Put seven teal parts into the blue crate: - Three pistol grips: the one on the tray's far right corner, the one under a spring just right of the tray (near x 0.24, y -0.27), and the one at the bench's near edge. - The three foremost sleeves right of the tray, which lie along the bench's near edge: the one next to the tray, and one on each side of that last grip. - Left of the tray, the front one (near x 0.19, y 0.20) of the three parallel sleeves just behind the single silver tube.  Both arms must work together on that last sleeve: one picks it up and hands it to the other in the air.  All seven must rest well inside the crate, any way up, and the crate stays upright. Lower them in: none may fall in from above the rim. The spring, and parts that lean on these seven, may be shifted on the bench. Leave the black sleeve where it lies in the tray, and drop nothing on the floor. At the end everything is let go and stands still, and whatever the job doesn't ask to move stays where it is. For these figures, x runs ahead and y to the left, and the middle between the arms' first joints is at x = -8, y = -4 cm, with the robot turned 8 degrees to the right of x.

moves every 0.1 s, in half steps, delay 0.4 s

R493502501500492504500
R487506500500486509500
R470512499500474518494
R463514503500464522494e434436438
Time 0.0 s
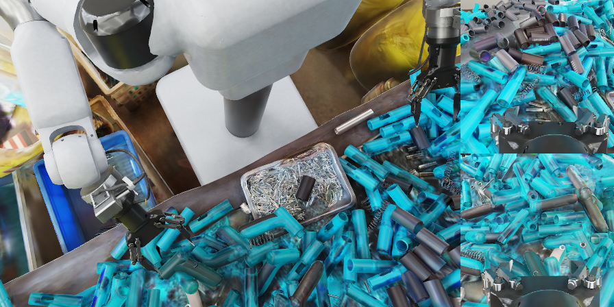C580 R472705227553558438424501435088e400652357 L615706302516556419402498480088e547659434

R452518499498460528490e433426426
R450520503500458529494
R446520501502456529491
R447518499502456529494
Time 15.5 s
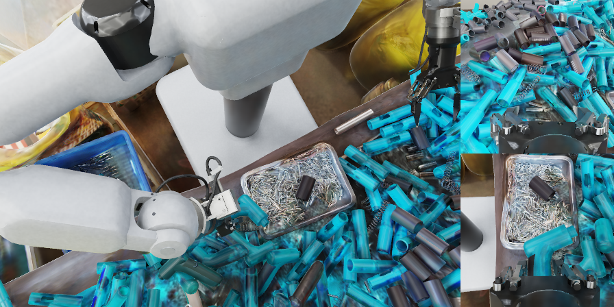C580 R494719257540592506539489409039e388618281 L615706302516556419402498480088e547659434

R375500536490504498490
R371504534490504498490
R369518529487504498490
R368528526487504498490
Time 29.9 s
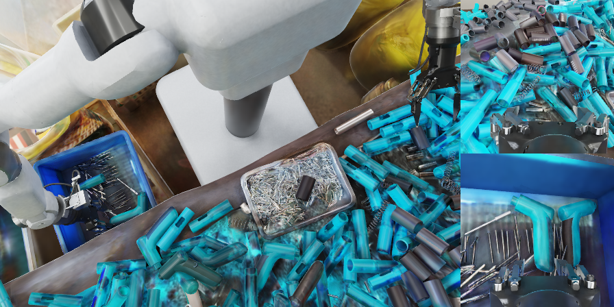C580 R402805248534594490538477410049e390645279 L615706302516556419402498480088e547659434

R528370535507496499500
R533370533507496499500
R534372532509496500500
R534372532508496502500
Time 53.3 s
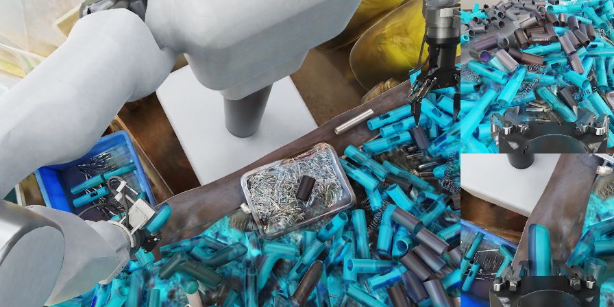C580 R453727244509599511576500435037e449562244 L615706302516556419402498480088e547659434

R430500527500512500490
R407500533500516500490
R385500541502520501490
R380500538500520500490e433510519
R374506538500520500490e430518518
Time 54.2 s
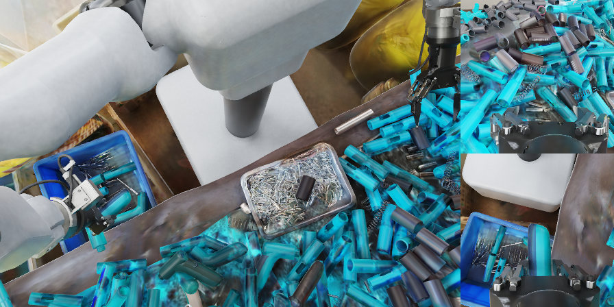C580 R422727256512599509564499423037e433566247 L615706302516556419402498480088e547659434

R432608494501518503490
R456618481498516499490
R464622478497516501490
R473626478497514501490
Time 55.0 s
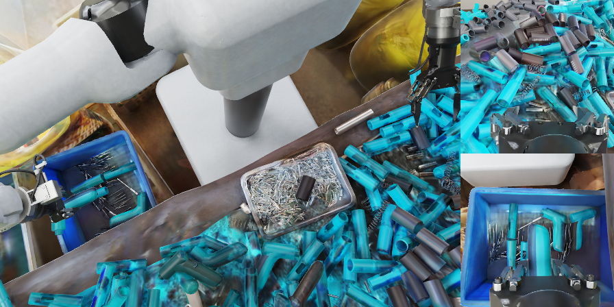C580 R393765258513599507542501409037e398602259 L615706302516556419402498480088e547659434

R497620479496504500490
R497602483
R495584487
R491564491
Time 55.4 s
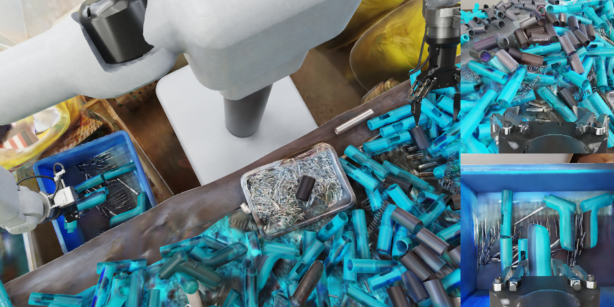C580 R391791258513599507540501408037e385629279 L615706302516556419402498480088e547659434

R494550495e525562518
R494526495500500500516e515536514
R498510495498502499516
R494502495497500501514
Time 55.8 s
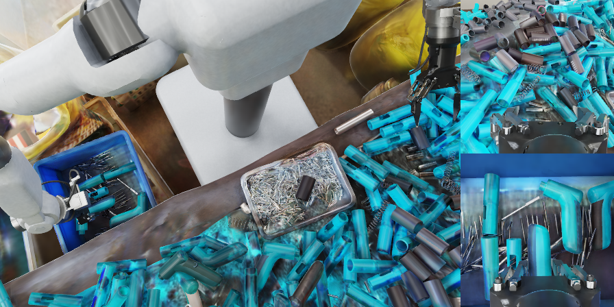C580 R392811257513599506539500408037e388652290 L615706302516556419402498480088e547659434

hold
hold
hold
hold
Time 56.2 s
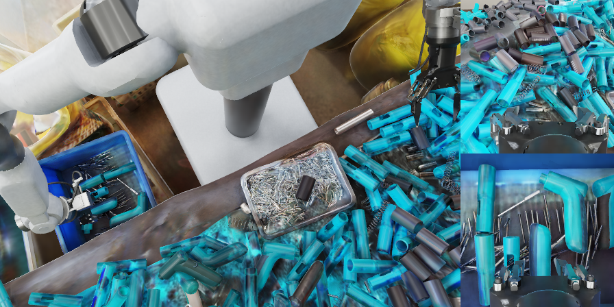C580 R391813256513599505539500408051e390657291 L615706302516556419402498480088e547659434

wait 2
R500480500 L501502503504506497500
R500460500 L499504506506514496500
R502426496 L503508512512524493492e577458523
R507404499 L506512516517532488492e601444526
R513386502 L506514520521540488489
R520378505 L507516523524542487493
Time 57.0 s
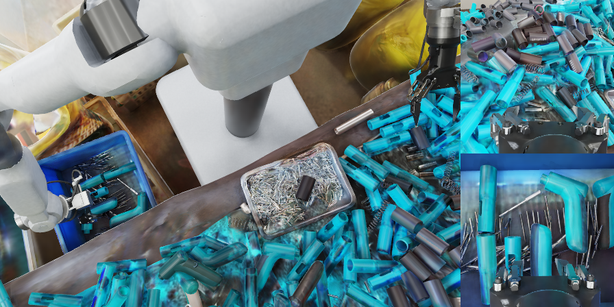C580 R390810256512599505539500408051e388651290 L614706302512557419401499485088e553656435

R528376511503494495500 L511514523523544484490
R534378516505494494500 L508514521522544486493
R532380526506494496500 L509516522522542486489
R527380526506494496500e627398377 L508514521522542486493
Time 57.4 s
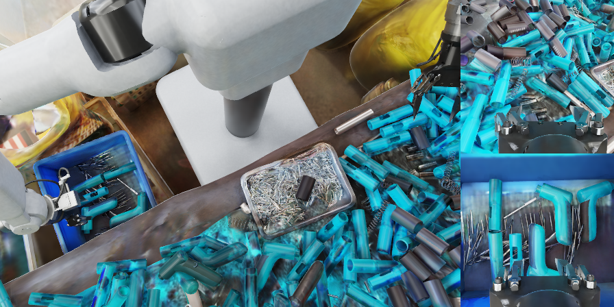C580 R390787254513599503538498407051e387627277 L614708306496568427401507513076e572647438

R528378524504496495500e613408416 L508514521522544486490e590446470
R527378517504496497500 L508512520522544486493e586450463
R539380512503496495500 L508514521522542486489
R547382504501496494500 L506512520519542487493
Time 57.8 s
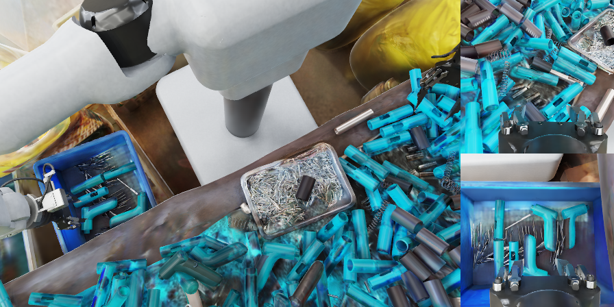C580 R397761254517598504541497409051e404599251 L614711310481580442411512545064e592637434

R562390501501496494500 L506514520521544488490
R574396498499496493500 L507514519522544486493
R595414492500494491500e562412532 L506510516519540487491
R606428491501494489500e554420539 L504510515518536491494
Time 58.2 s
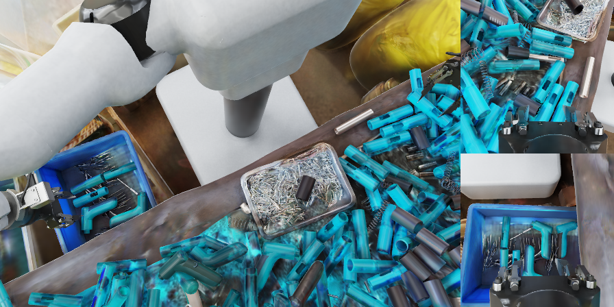C580 R405734255520598506545496411051e426578243 L615714315474590466435510575051e610627425

R621446482499494488500 L504508511512526493494
R624462481499492488500 L503506508509518495500
R629478484501492489500e534464523 L501502507505508498500
R628490481501492489500e521472521
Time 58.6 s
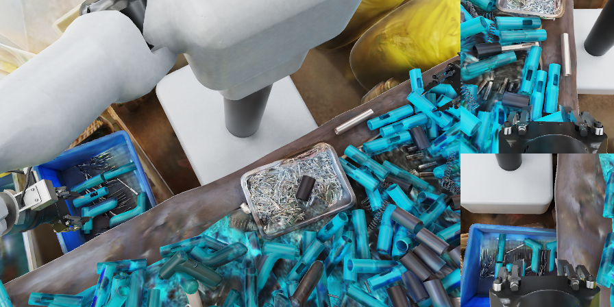C580 R421718253525597506548493413051e439564245 L616716319474595484457503590042e619622417

R622494480499492488500
R608496483500494491500
R578498490500494496500e498492508
R554500494500496496500e479494512
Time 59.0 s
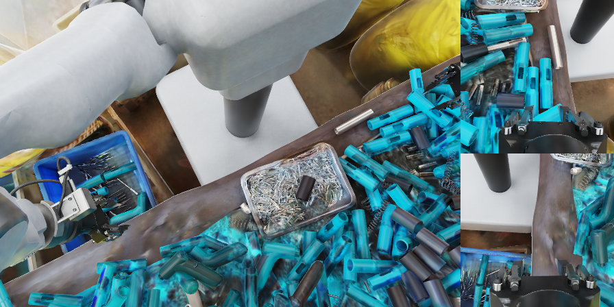C580 R450713248533594507552488415051e448555250 L616717320475596490464501593039e623621413

R531498495 Le503490499
R509498500 Le503490499
R502500501
hold
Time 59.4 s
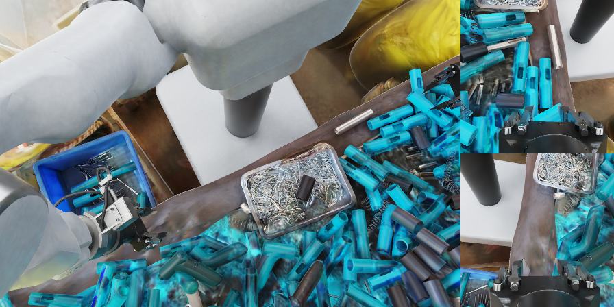C580 R464713246536593508554486417051e450554251 L616717320475596490464501593039e623620413

hold
hold
hold
hold
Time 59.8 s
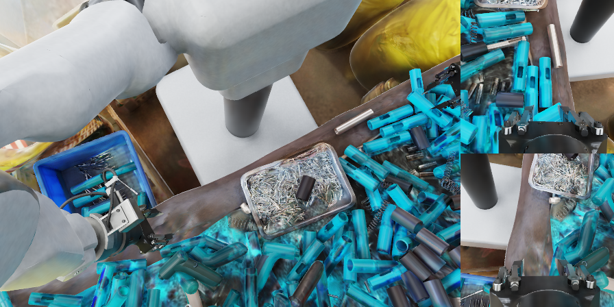C580 R465713246537593508554486417051e448554251 L616717320475596490464500593039e623619413

hold
hold
L488510497
L478518494
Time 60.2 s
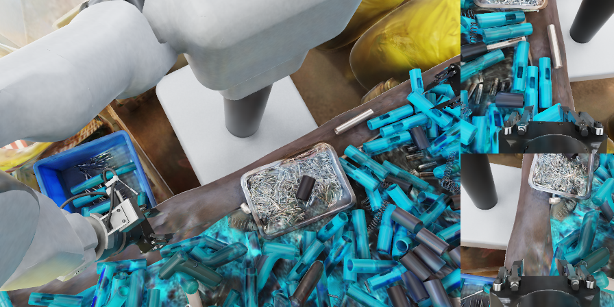C580 R465713246537593508554486417051e448554251 L616717320475596490464500593039e624619413

L460530496502498501500
L450540494502496501500
L443546495502498501494
L442548497502498501494
L453546500
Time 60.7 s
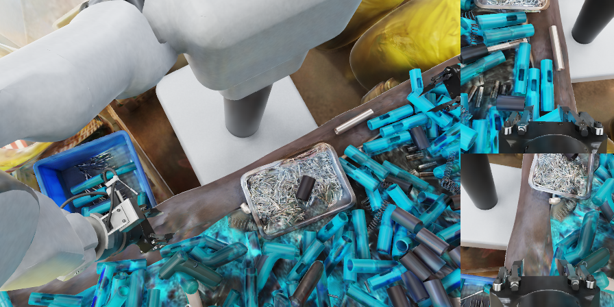C580 R465713246537593508554486417051e448554251 L612721317476596488462502592039e626618410

L468546502
L482540505
L488534506
L495520506
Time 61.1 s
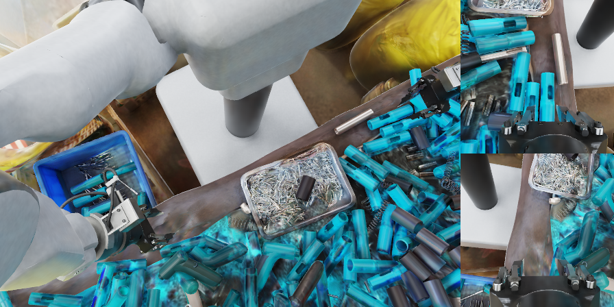C580 R465713246537593508554486417051e448554251 L603729315477596488460502592033e629616405

L497508505
L500502504
L498502504
L498502504
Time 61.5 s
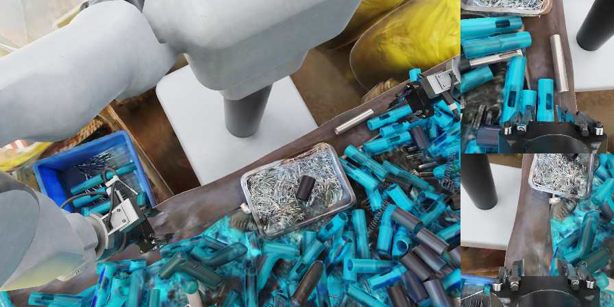C580 R465713246537593508554486417051e448554251 L601735315476596488461501592033e632615400

L498502504
hold
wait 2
L497508501
L496516500
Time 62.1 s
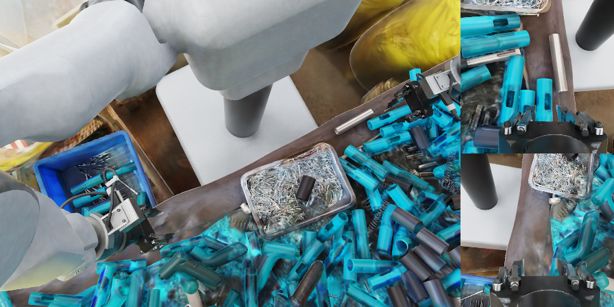C580 R465713246537593508554486417051e448554251 L601736316476596489460501592033e633615399

L496518500
L497516501
L497514501500498500495
L497512501502498501495
L499506502502500501468
L503502499500500500470
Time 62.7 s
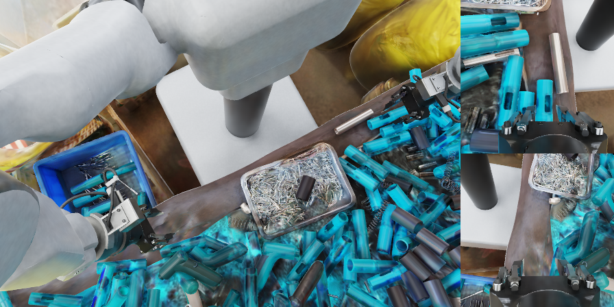C580 R465713246537593508554486417051e448554251 L600739315476596488460501592033e634615396

L503502499500500500473
L503502499500500500473
L503502499500500500473
L496496498497500505490
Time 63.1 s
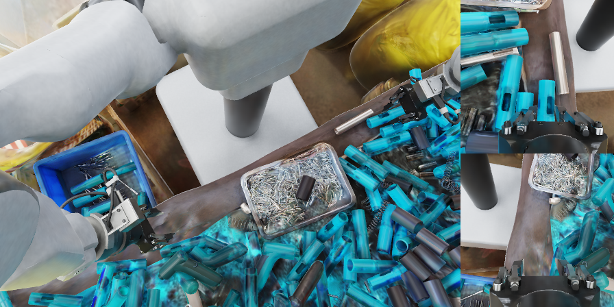C580 R465713246537593508554486417051e448554251 L600740315476596489460501592028e635615395

L491492496496500509490
L489488495494500513490
L487484490492500516490
L486464487493500514490
L483446485492500512490
L471426477492500507490
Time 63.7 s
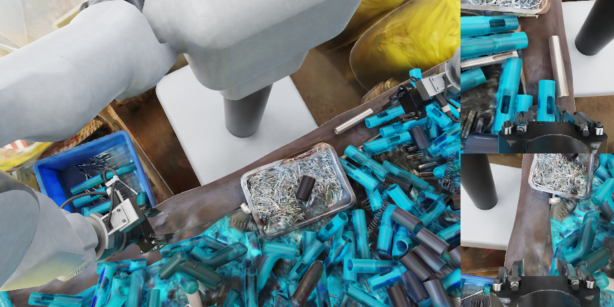C580 R465713246537593508554486417051e448554251 L597739315470594487460500592027e633615397

L465416477
L469428476
L477448483
L489472490
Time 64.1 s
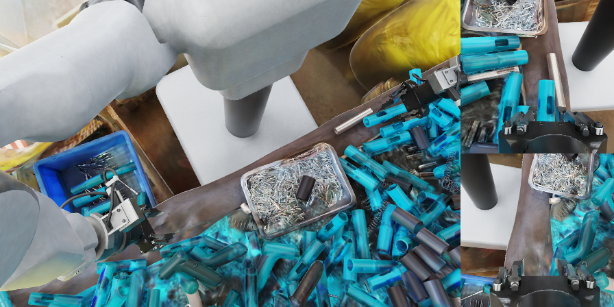C580 R465713246537593508554486417051e448554251 L593730314461591483459499591027e631616403

L496488494
L501496498
L501496498
L499496497
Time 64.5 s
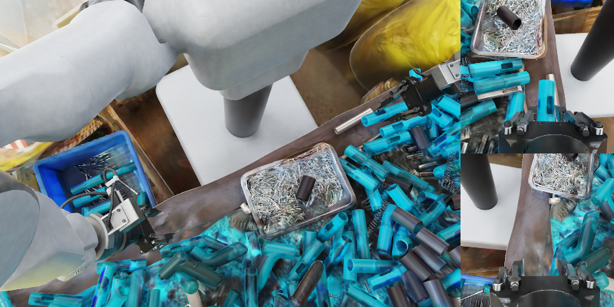C580 R465713246537593508554486417051e448554251 L588719311461590482460501592027e628617406

L500496496
hold
hold
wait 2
R518496504 L489496486500498500490
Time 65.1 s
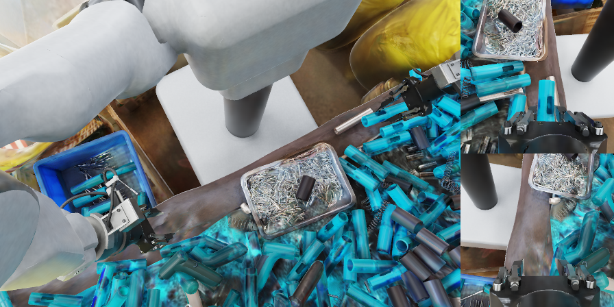C580 R465713246537593508554486417051e450553252 L588719310461590482459501591027e629617405

R537492506 L478492472498496499490
R568486515502498496500 L457484446495494497490
R590482521504498495500e503484517 L440480430495492497490
R607478526504498495500e503482521 L425478420493492497490
R620474526503500493500 L424478413491492496490
R621476531503498495500 L420480411493492497490
R618478532503498495500 L421484409494492495490
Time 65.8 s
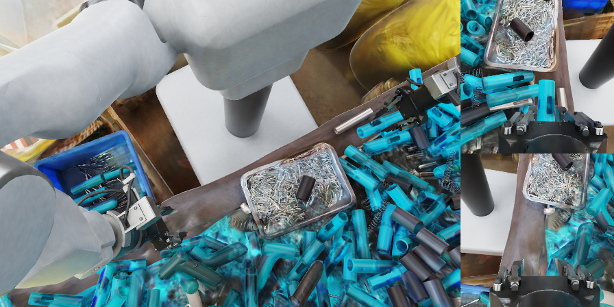C580 R480710249538592509553486416051e453551253 L579715297465590476453505588027e635614392

R617478533504498495500e517496501 L426486418494494495490e514468340
R616478531504498495500e509502495 L431488425493494497490e496454345
R621476529503498493500 L458496445495494496490
R619478530503498495500 L472498460497496496490
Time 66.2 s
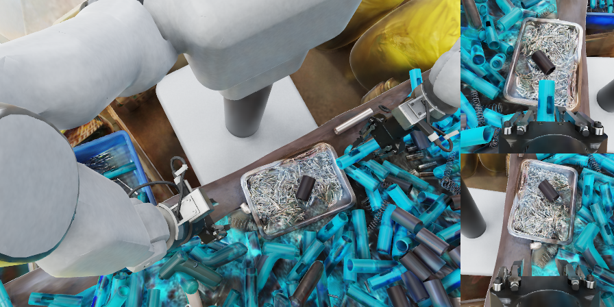C580 R502705253542590510552485416051e457549255 L566712280469590469446510584027e641610369

R608480525503498495500 L488500479
R599482520e508520477 L496500494e490464475
R572488512502498496500e492522474 Le488454479
R555488510 L507502499
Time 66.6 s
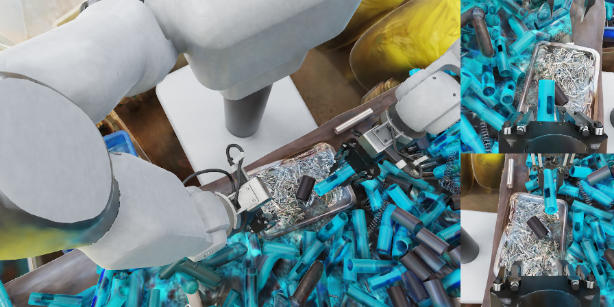C580 R527700259545588513551486415051e461549254 L555710268472589465442514581027e641604345

R524496505 L504502500
R508500502 Le495488496
Re494504495 Le496486494
hold
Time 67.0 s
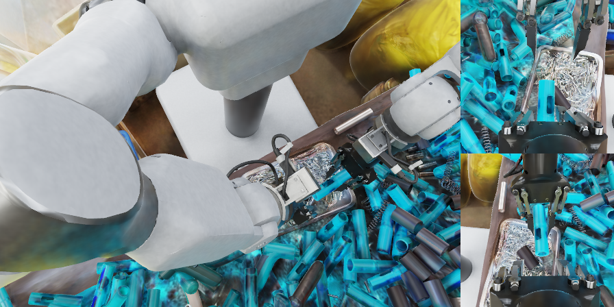C580 R542697262547587514551486415051e464551252 L554709267473589465443514581027e640600340

hold
hold
hold
hold
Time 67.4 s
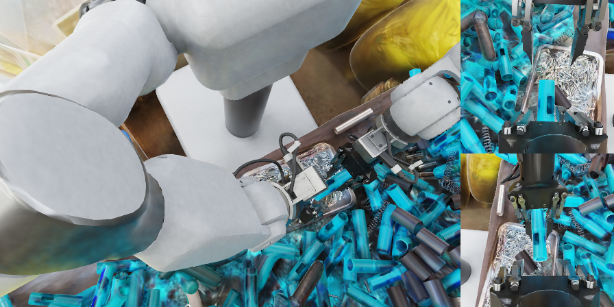C580 R543697262547587514551486415051e465552251 L554710267473589465443514581027e639599340

hold
hold
R508512502
R516526503
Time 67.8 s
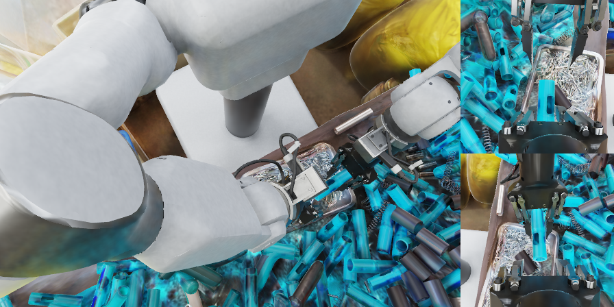C580 R543697262547587514551486415051e465552251 L554710267473589464442514581027e639598340

R526542506
R530550507e526556450
R525542508e511554454
R522530506
R513516500500500500460
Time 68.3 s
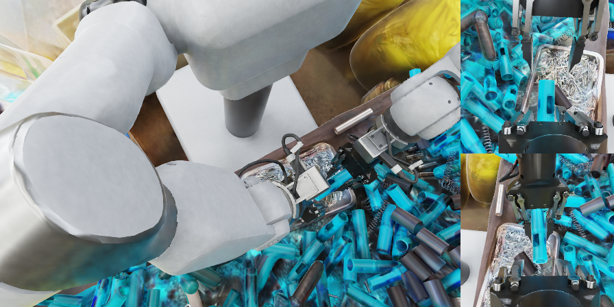C580 R547704263547587514552486416051e469557246 L554710267473589464442514580027e639598340

R503506499500500500460
R501500498500500500460e493504497
R500500500500500500473
R500500500500500500473
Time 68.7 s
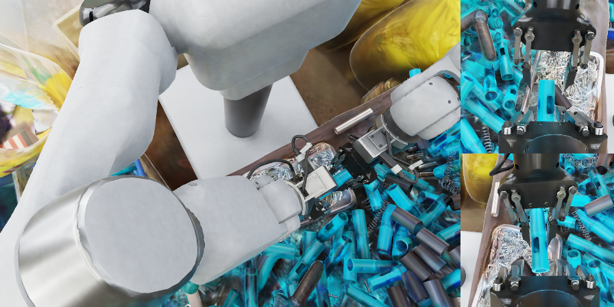C580 R550709264547587515552486415040e472563241 L554710267473589464442514580027e639598340

R500500500500500500473
hold
hold
hold
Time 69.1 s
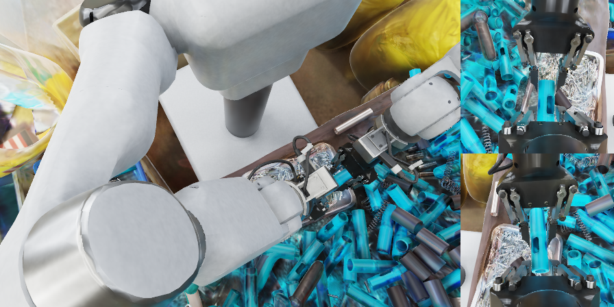C580 R550709264547587515552486415028e472564240 L554710267473589464442514580027e639598340

hold
L500500500500500500523
L500500500500500500523
L500500500500500500519
L500500500500500500505
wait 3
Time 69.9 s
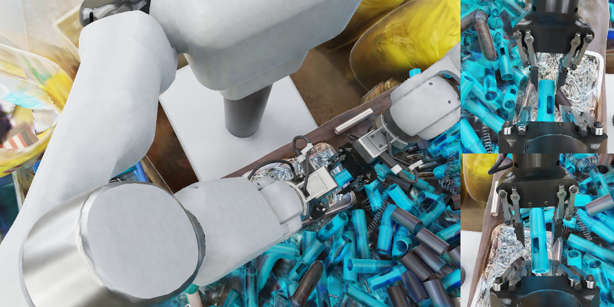C580 R550709264547587515552486415028e472564240 L554710267473589464442514580048e639598340

L506482507
L511464514
R479500501 L532446531500498500500e496448573
R460500505e458502496 L549434545500494500500e493442612
R425500509502504501490e431498501 L578448559499488497500
R401498513 L594468569500482496500
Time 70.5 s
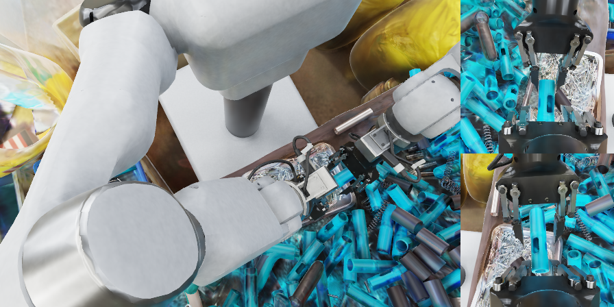C580 R550709264547587515552486415028e470564240 L556706268473589465442514580049e639596347

R381500519503504504490 L588482571503480499500
R373500520503504504490 L579482562502482501500
R370498518503504504490e390486536 L561486544500486500500e459490600
R371498516503506504490e389486547 L545488530500490500500e459458558
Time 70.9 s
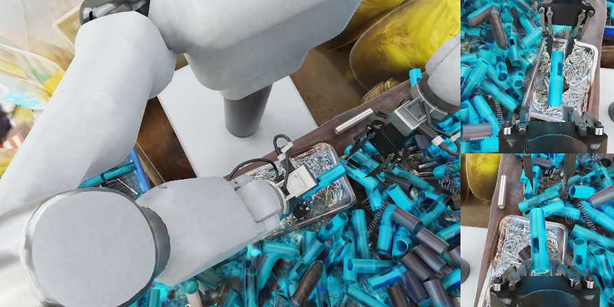C580 R533709265547587514551487415028e457563242 L573696282478590463436515575049e636591374

R374498518503506504490 L525494518
R372500517503506504490 L510498507
R371500514503506504490 Le491456482
R372500512503506504490e464472554 Le486442473
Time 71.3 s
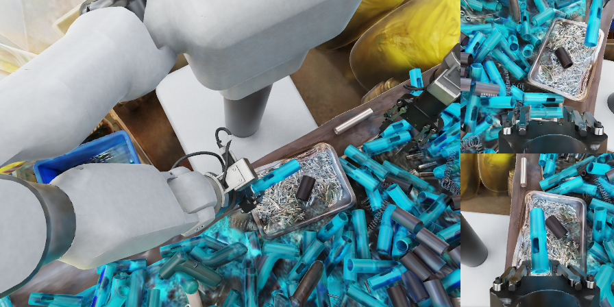C580 R510709268545588514550488414028e442560248 L583694290480590462430514570049e631591393

R371502510503506504490e470478545 L503504504
R370504507501508503490
R369514504500508504490 Le484444473
R371524505502506505490 Le476426462
